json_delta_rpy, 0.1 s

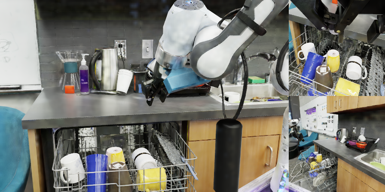R 386 166 137, 51 -17 -84, -17 -98 9, 45. Camera -279 786 382, 73 -63 -25, -65 -76 0

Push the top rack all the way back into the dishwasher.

{"arm": {"position": {"x": -1.3, "y": 11.5, "z": -16.2}, "rotation": {"roll": -0.4, "pitch": -2.1, "yaw": -1.2}, "grip": 0.44}}
